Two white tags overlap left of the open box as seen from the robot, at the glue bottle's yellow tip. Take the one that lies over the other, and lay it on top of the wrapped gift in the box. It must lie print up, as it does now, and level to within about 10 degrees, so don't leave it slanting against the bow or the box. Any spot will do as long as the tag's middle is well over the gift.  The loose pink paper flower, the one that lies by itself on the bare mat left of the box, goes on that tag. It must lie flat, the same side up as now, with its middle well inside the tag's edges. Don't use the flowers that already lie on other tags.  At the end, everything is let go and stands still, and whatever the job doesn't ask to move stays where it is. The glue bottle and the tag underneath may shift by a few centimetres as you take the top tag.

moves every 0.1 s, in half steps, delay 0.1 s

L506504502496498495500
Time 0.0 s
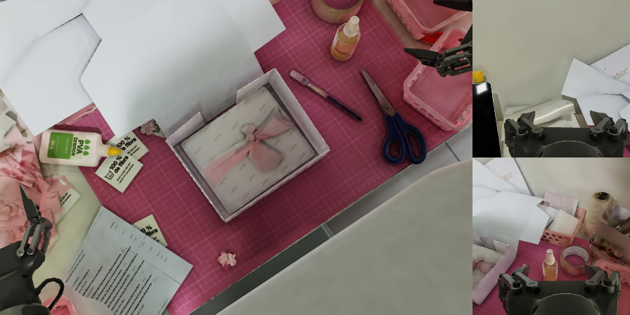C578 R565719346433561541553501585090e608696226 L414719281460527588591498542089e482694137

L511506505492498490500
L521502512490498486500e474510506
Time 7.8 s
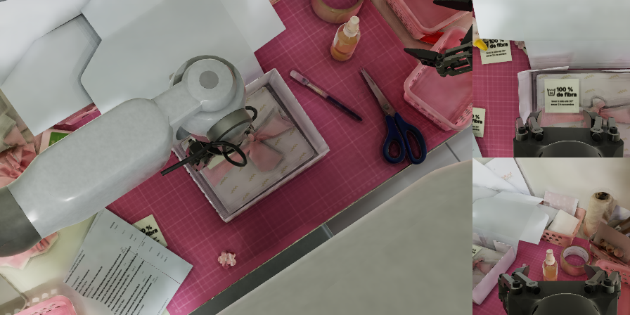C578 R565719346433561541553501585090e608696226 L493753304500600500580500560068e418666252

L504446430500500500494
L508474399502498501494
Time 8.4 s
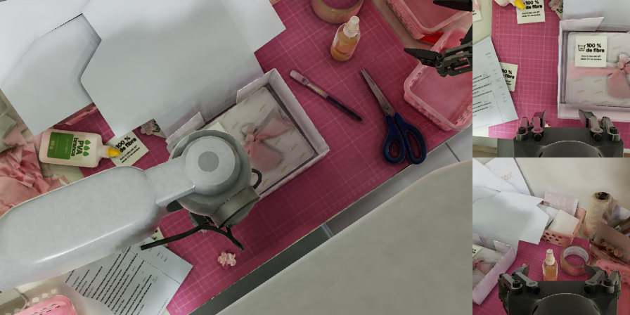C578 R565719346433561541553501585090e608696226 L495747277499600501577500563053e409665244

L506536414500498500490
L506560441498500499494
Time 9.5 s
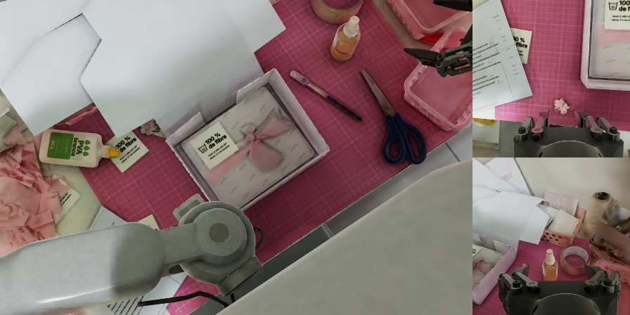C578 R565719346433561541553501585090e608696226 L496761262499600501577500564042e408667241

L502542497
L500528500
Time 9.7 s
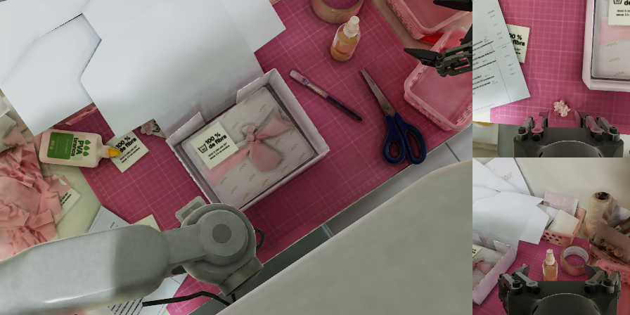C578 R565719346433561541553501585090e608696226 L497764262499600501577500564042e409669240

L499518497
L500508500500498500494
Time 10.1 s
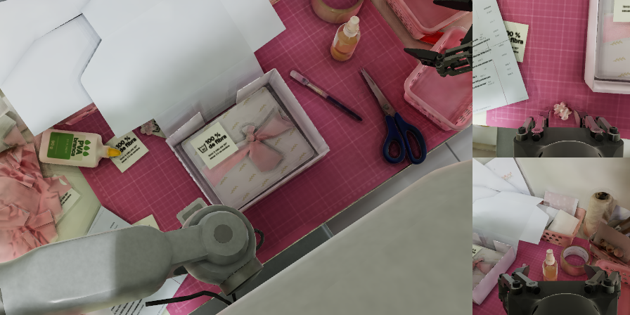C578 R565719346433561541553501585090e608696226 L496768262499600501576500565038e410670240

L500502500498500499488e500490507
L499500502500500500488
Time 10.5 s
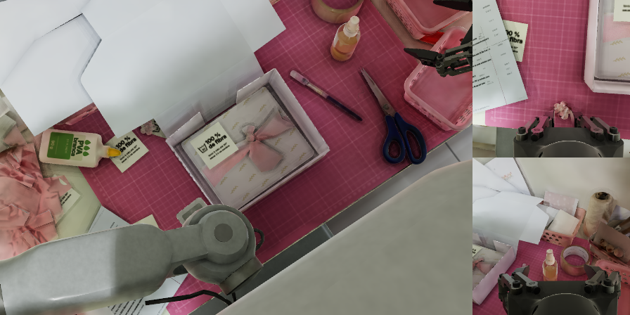C578 R565719346433561541553501585090e608696226 L497768262499600501576500565027e410669241

L499500497500500500494
L501500498500500500494
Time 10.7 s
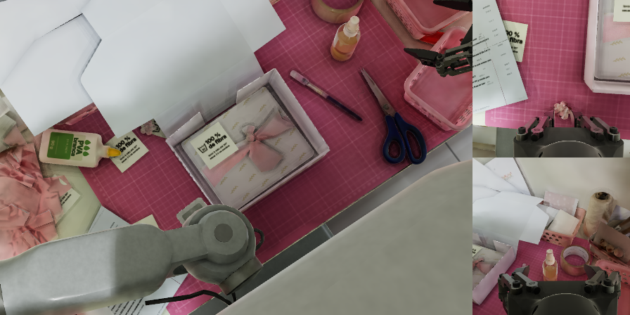C578 R565719346433561541553501585090e608696226 L497768262499600501576500565027e410669241

L500500500500500500504
hold
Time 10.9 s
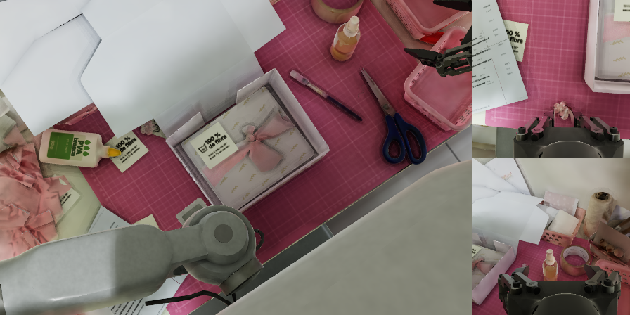C578 R565719346433561541553501585090e608696226 L497768262499600501576500565027e410669241

L500480500
L500458500
L501422506
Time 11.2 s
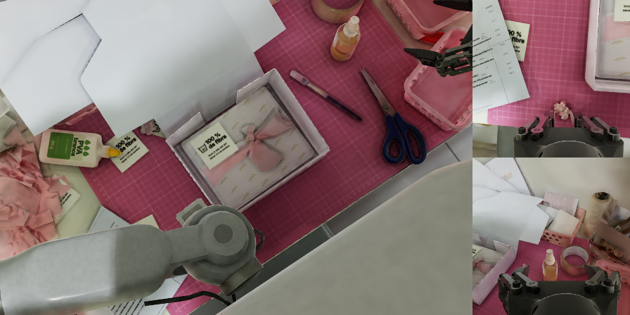C578 R565719346433561541553501585090e608696226 L496766261499600500576500565027e409668241

L499398512
L498408545
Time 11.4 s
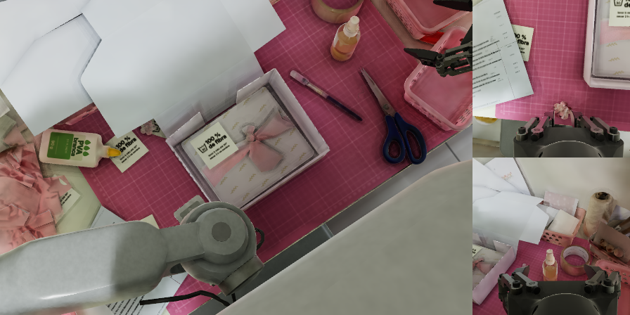C578 R565719346433561541553501585090e608696226 L496758261499600500576501565027e408665242

L495432571
L488464603
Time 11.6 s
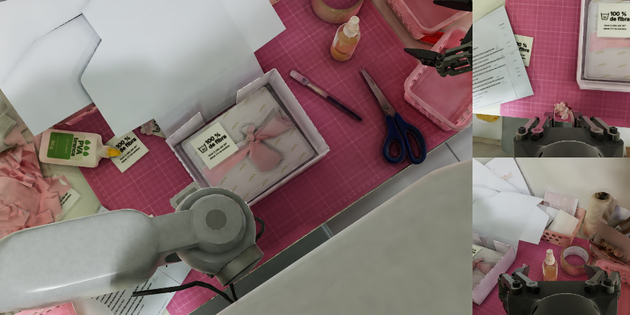C578 R565719346433561541553501585090e608696226 L496748267500600500577500564027e407660245

L484486622
L480498632
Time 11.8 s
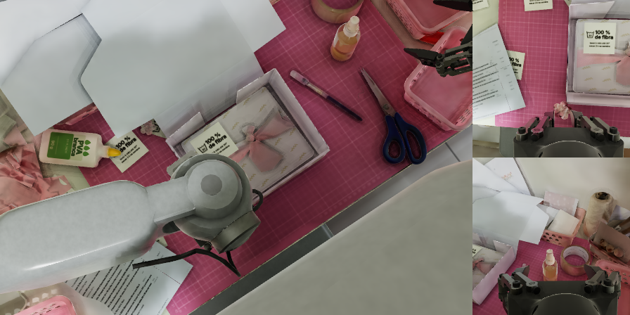C578 R565719346433561541553501585090e608696226 L495746278500600500577500563027e409658248

L482500633e531512526
L482506626e535522524
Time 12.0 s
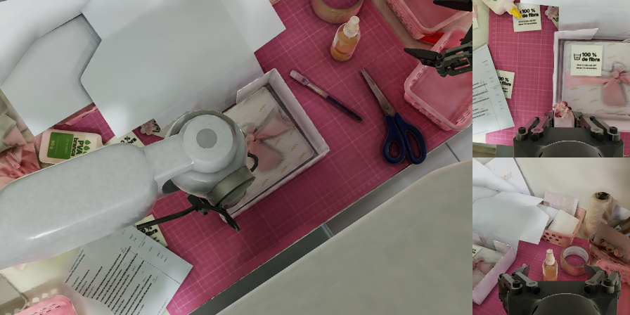C578 R565719346433561541553501585090e608696226 L493746288499600500577500563027e411658250

L484516615
L487540579
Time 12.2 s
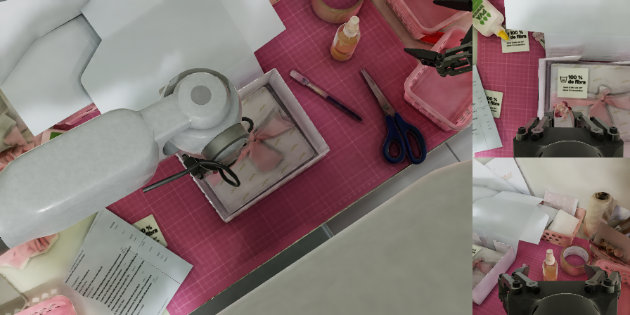C578 R565719346433561541553501585090e608696226 L492747300499600501577500563027e414659252

L493560549
L497560515e522546493
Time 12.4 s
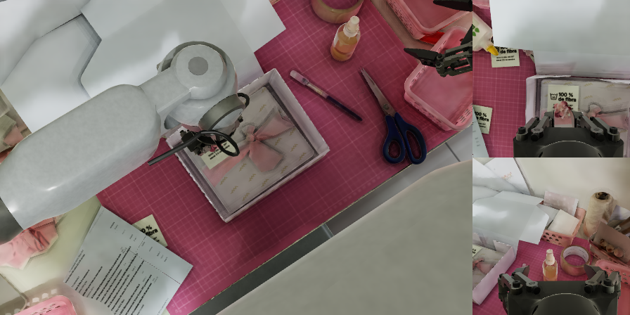C578 R565719346433561541553501585090e608696226 L491751308500600502577499564027e417661254

L498548503e516544487
L501528498
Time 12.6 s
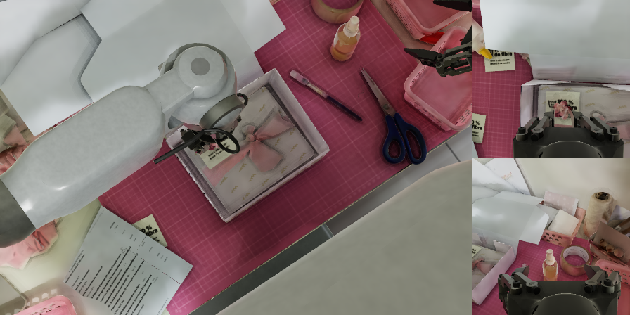C578 R565719346433561541553501585090e608696226 L490757309499600501577500564027e419665254

L502516501
L502506501
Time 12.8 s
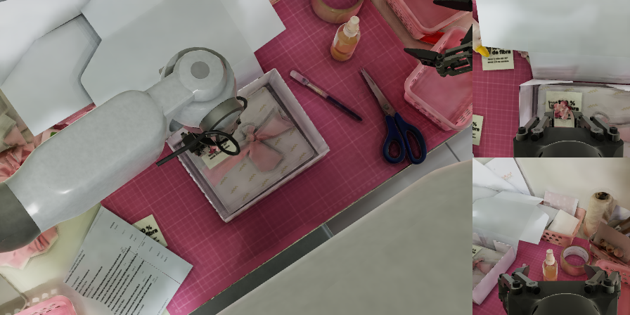C578 R565719346433561541553501585090e608696226 L490759309499600501576500565027e420667253

L503504499
hold
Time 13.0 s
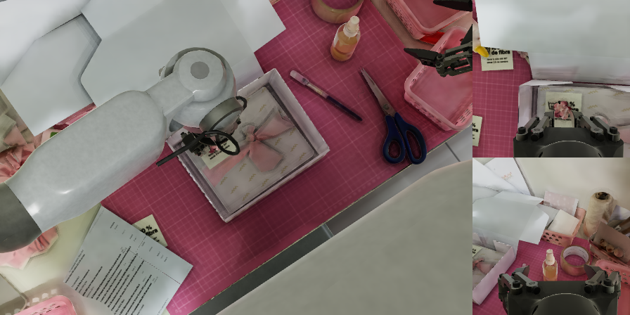C578 R565719346433561541553501585090e608696226 L490759309499600501576500565027e420667253

hold
L503502499500500500515
L503500499500500500515
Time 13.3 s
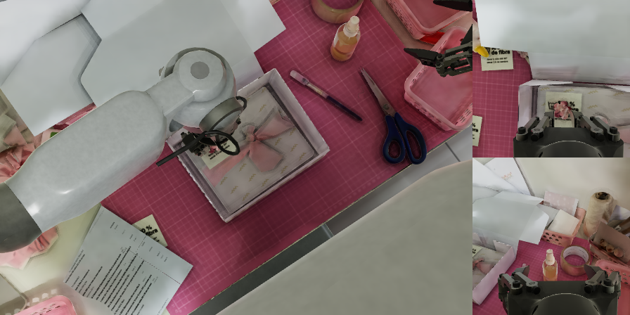C578 R565719346433561541553501585090e608696226 L490760309499600501576500565030e420667253

L502498501500500500511
L500494500
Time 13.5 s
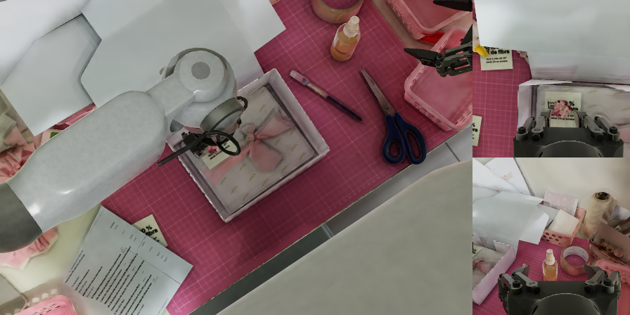C578 R565719346433561541553501585090e608696226 L490760309499600501576500565041e420667253

L501474498
L501452498
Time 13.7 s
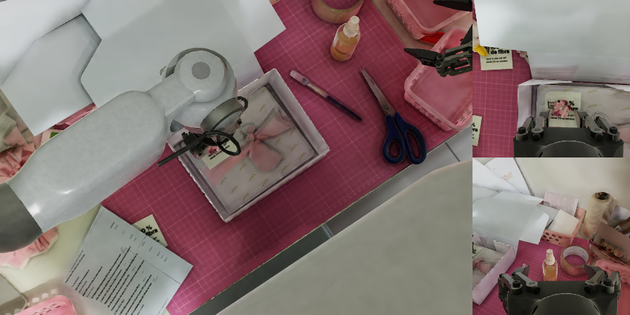C578 R565719346433561541553501585090e608696226 L491758308499600500576501565041e420667253

L505430496501500498537
L508420488500500500536
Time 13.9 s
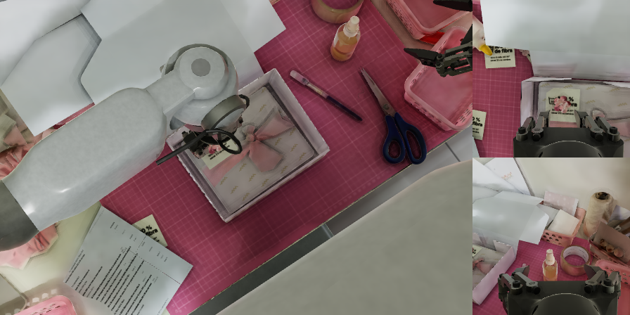C578 R565719346433561541553501585090e608696226 L491754308499600500576500565046e419665253

L510434490500500500539
L508454496503500499521
